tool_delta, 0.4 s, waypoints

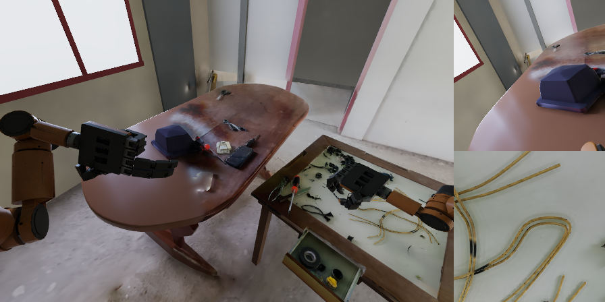R 520 692 595, 5 99 12, -1 12 -99, 41, tips -95 -76 147, -105 -125 148, -72 -132 148, -37 -90 41, -19 -109 35. L -307 434 544, 2 53 85, 95 -27 15, 151, tips -94 46 167, -183 208 115, -160 232 110, -37 91 42, -19 109 35. Base. Camera 739, 1 60 80, 100 -1 0

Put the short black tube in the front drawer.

R491495469501499500499t500499499i500500500m500500500r500500500l500500500 L500500500500500500500t500500500i500500500m500500500r500500500 B500500500
